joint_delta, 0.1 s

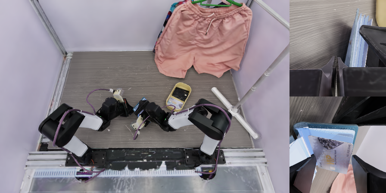R joints 55 100 34 30 6 -87, 278 9 44, 54 62 -57, 37 44 82, 61. L joints -34 90 20 43 9 -34, 269 65 35, 63 -63 -46, -33 -75 57, 0. Camera -175 -11 949, 50 1 -87, -1 -100 -2

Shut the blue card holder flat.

R500500500500500500498 L480503508504478479500
